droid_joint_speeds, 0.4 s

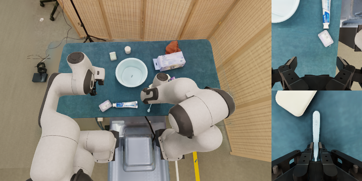R joints 27 3 -6 -163 19 158 -22, 301 -134 27, -15 7 -99, -36 -93 -1, 10. L joints 0 -41 -1 -154 1 112 44, 322 251 291, -3 2 -100, -100 0 3, 85. Camera 17 3 1126, 31 0 -95, -3 -100 -1

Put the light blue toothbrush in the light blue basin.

[-0.13, -0.81, 0.05, 0.09, -0.41, -0.87, 0.35, 1.00, 0.00, 0.00, 0.00, 0.00, 0.00, 0.00, 0.00, 0.00]
